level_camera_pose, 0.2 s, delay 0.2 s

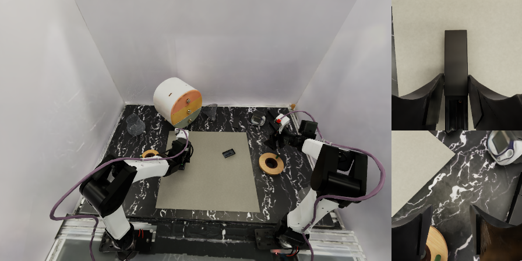R 360 729 517, -53 49 69, 78 -5 63, 56. L -86 769 459, 9 62 78, 99 0 -12, 34. Camera 817, -2 78 62, 100 3 0
R590682379447549569578495563056 L478692365509562578599500488034

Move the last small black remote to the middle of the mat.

R574684365432549554562500578056 L487688361534556576591500459018
